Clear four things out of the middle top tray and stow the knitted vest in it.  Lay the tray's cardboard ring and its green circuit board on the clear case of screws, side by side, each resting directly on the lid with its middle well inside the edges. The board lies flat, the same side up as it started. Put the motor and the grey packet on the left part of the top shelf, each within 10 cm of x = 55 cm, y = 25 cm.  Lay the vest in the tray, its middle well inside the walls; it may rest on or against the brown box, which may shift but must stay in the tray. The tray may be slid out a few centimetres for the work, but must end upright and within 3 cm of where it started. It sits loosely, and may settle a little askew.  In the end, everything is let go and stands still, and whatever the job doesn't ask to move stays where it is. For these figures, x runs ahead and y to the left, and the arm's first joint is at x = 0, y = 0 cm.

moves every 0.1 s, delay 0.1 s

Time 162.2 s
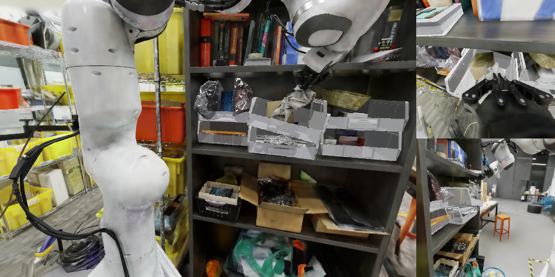C516 R587502428506559580599505489010e467460342

R504533510502508499490
R503533510502507499490
R502531509502506498490
R501532508502506497490
R500533508502505497490
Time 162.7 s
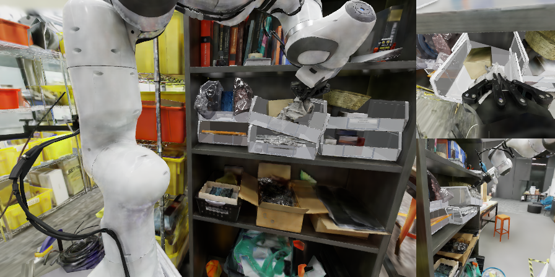C516 R589511430512559580598507481010e467460343

R499535508501505497490
R498529507500503497490
R497530506500503498490
R497531506500503498490
R497532506499503498490
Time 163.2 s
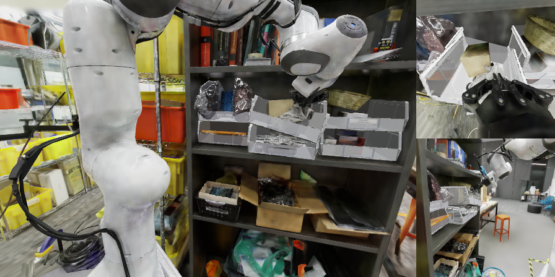C516 R589516430515557581597507477010e467460343

R497529506499502498490
R496529506498502498490
R496529506499502498490
R496531507499502497490
R496532507498502497490
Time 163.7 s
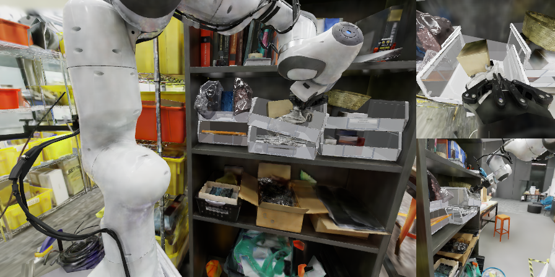C516 R590519430518557581596507474010e467460343

R495533507498501498490
R495530507
R495528507
R494526507
R494525507
